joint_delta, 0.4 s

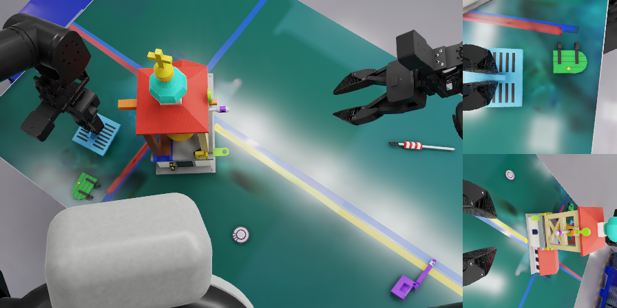R joints -83 -77 82 -91 -45 7 78, 445 -300 292, 1 71 -70, 100 -2 0, 42. L joints 77 152 44 -67 -53 -63 -6, 438 256 58, -15 0 -99, 41 91 -6, 8. Camera 78 -111 1114, 29 2 -96, 6 -100 0

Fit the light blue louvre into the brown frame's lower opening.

R500500500500500500500499 L431339533273340607576492
